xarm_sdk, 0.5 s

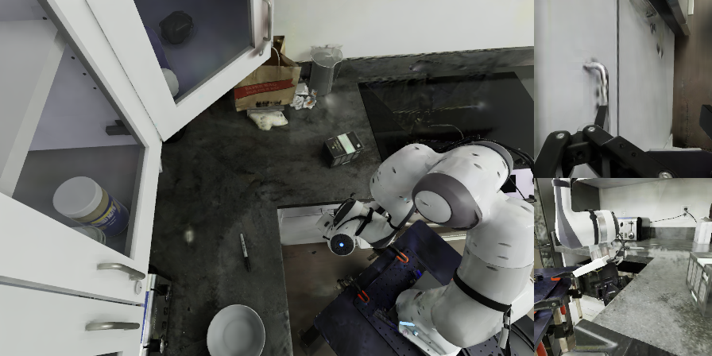R 384 -55 -130, 21 -46 -86, -74 50 -45, 88. Camera 291 417 1031, 35 -30 -89, -64 -77 0
arm.set_servo_cartesian([384.1, -55.1, -129.6, -152.4, -13.4, -131.4])
arm.set_gripper_position(850)

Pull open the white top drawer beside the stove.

arm.set_servo_cartesian([396.5, -64.2, -134.0, -152.3, -13.5, -131.4])
